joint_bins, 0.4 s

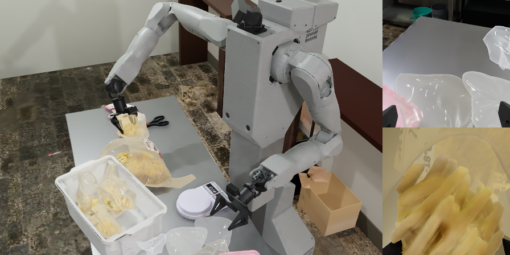R joints -37 -91 70 102 -20 8 55, 387 -461 169, 0 46 -89, 100 7 3, 70. L joints -30 3 4 -126 3 27 1, 448 252 183, 93 1 -37, 1 -100 -1, 89. Torso joints -135. Base. Head -42 63. Camera 1208 1013 1315, -52 -64 -56, -77 63 0

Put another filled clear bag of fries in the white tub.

123 128 124 143 106 103 100 190 128 128 128 128 128 128 128 252 128 128 128 128 128 128
